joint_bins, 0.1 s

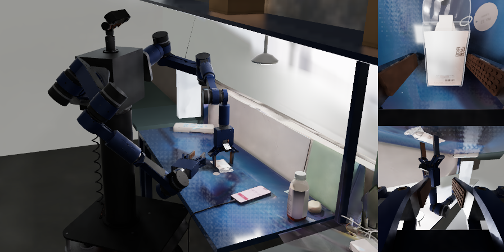R joints -37 42 -71 27 -66 -139, 420 -149 128, 4 100 0, -100 4 1, 38. L joints -1 97 -43 -98 75 -14, 476 33 9, 1 0 -100, -76 -65 -1, 75. Camera 935 -1677 843, -32 88 -34, 94 34 0

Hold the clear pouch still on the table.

128 128 128 128 128 128 134 128 128 128 128 128 128 254
